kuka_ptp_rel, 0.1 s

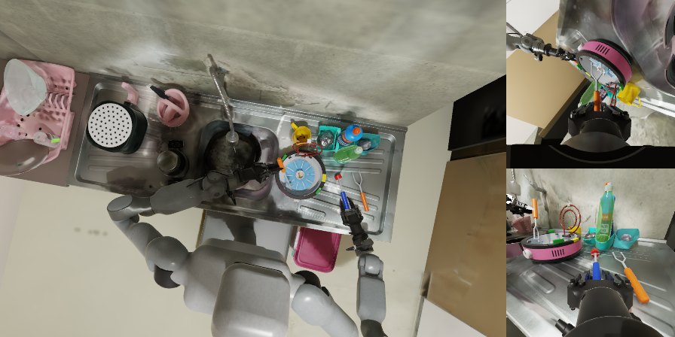R joints 55 -39 -128 97 47 23 -29, 327 -409 12, 83 41 -38, 45 -90 0, 36. L joints 36 -40 31 -118 101 -10 2, 400 -81 167, 42 -87 -26, 65 48 -59, 18. Camera 263 3 1490, 8 2 -100, 20 -98 0

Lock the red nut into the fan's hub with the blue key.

R: PTP_REL {A1 -0.15, A2 0.03, A3 0.17, A4 0.16, A5 0.04, A6 -0.41, A7 0.08}
R: GRIP(0.0)
L: GRIP(4.2)
